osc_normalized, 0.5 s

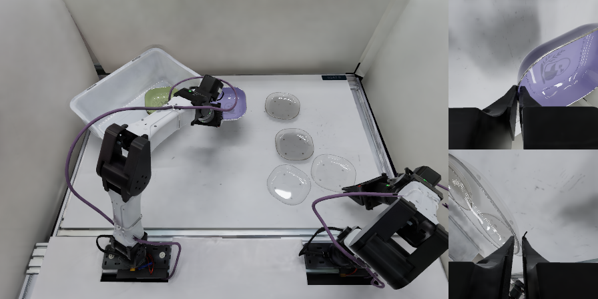R 187 -357 70, 54 24 -81, -76 -27 -59, 5. L 435 56 125, 49 -5 -87, 86 -16 49, 5. Camera -124 22 856, 51 2 -86, 0 -100 -2

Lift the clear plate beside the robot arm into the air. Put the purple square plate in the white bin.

[0.064, 0.090, 0.039, 0.009, 0.000, 0.082, 1.00, 0.002, -0.001, 0.008, 0.002, -0.005, -0.001, 1.00]
